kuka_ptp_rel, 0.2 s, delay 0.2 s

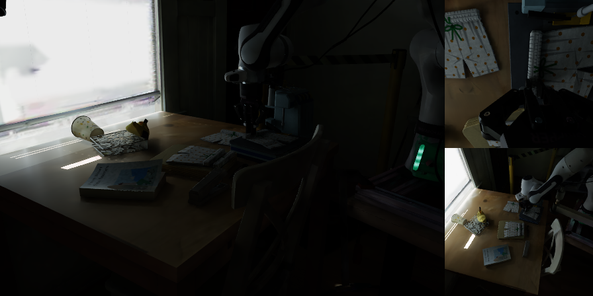R joints 65 28 -37 -125 27 144 -90, 493 253 79, -1 -1 -100, -98 -17 1, 18. Camera -438 1104 449, 75 -58 -33, -62 -79 0

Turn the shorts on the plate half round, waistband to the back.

PTP_REL {A1 -0.04, A2 0.01, A3 0.00, A4 0.06, A5 0.03, A6 -0.04, A7 -0.06}
GRIP(0.0)
